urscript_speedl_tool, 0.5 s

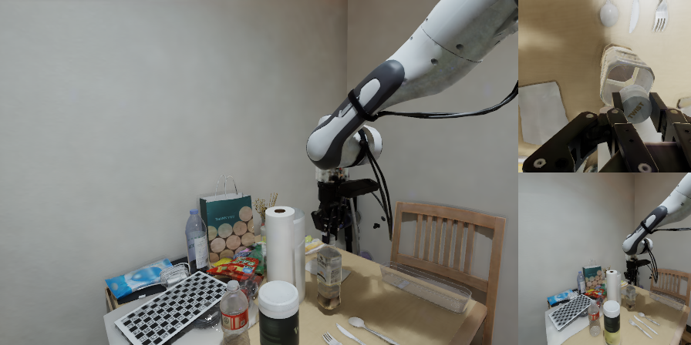R 192 303 692, -2 100 1, -81 -1 -59, 31. Camera 539, -1 15 99, 100 4 0

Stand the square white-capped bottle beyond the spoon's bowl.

speedl(in_tool([-0.001, -0.001, 0.025, 0.00, 0.00, 0.00]), a=5)
rq_move(255)
